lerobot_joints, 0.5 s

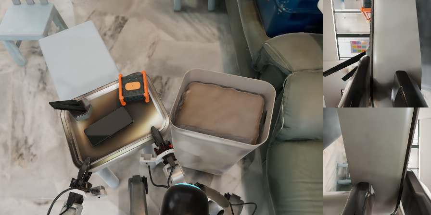R joints -77 -6 53 -4 -67 43 30, 348 140 576, 80 60 5, -5 -2 100, 20. L joints 28 37 63 -20 17 -37 -10, 199 331 575, 100 -8 4, 4 3 -100, 14. Camera 2 7 1408, 47 13 -88, 18 -98 -5
{"right_j1.pos": -76.9, "right_j2.pos": -6.1, "right_j3.pos": 52.9, "right_j4.pos": -4.4, "right_j5.pos": -67.1, "right_j6.pos": 42.5, "right_j7.pos": 30.4, "right_grip.pos": 27, "left_j1.pos": 27.6, "left_j2.pos": 36.8, "left_j3.pos": 63.5, "left_j4.pos": -20.1, "left_j5.pos": 17.3, "left_j6.pos": -36.9, "left_j7.pos": -9.9, "left_grip.pos": 19}

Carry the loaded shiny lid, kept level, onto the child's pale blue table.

{"right_j1.pos": -67.3, "right_j2.pos": -2.0, "right_j3.pos": 55.9, "right_j4.pos": 10.5, "right_j5.pos": -61.8, "right_j6.pos": 33.8, "right_j7.pos": 9.7, "right_grip.pos": 0, "left_j1.pos": 19.1, "left_j2.pos": 28.4, "left_j3.pos": 55.5, "left_j4.pos": -6.0, "left_j5.pos": 39.5, "left_j6.pos": -48.2, "left_j7.pos": 2.7, "left_grip.pos": 0}
